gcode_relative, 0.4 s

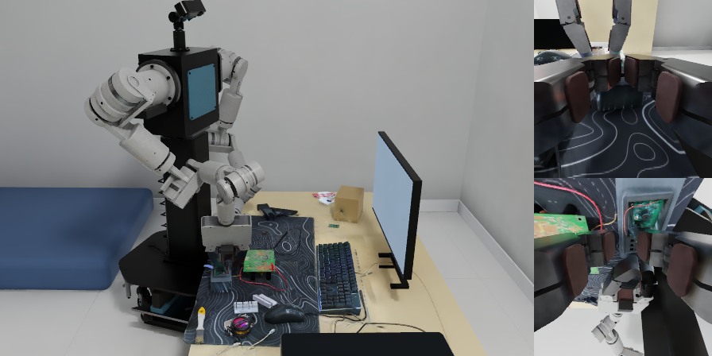R 274 -235 70, -24 51 -83, -92 -39 2, 40. L 221 -192 62, 24 -97 -10, -97 -24 -3, 19. Camera 940 -1678 962, -32 88 -34, 94 34 0

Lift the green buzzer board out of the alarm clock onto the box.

T1 G91 G1 X2.0 Y0.7 Z-11.1 A0.2 B0.0 C0.1 S40.0
T2 G91 G1 X-0.4 Y-0.6 Z-7.8 A0.0 B0.0 C0.0 S20.1
